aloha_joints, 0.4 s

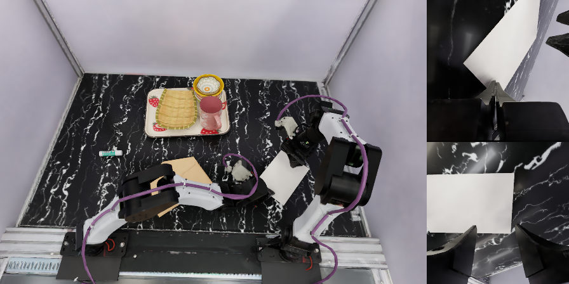R joints -14 103 71 -56 -16 -65, 309 -362 54, 11 27 -96, 78 -62 -8, 60. L joints -74 133 83 11 -20 -98, 192 -264 13, 54 -61 -59, 27 -53 80, 0. Camera -128 -50 870, 52 -1 -86, 3 -100 2
[-1.297, 2.327, 1.456, 0.187, -0.351, -1.704, 0.00, -0.248, 1.795, 1.235, -0.981, -0.287, -1.129, 0.69]

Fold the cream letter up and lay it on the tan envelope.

[-1.293, 2.329, 1.468, 0.153, -0.343, -1.694, 0.00, -0.251, 1.812, 1.202, -0.927, -0.286, -1.129, 0.69]
